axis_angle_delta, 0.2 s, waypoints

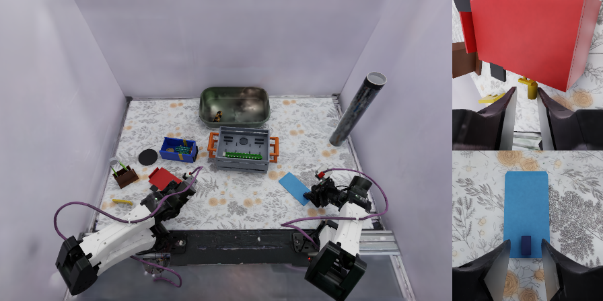R 183 -286 69, 65 53 -54, 63 -78 0, 40. L 162 292 75, 66 23 -72, -43 -67 -61, 25. Camera -196 38 975, 54 1 -84, 0 -100 -1

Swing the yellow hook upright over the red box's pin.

right position: 0.0 0.1 0.0; rotation: -0.30 -0.91 0.27 0.6; gripper: 4.1
left position: -0.6 0.2 -1.2; rotation: 0.11 0.14 -0.98 2.1; gripper: 1.6
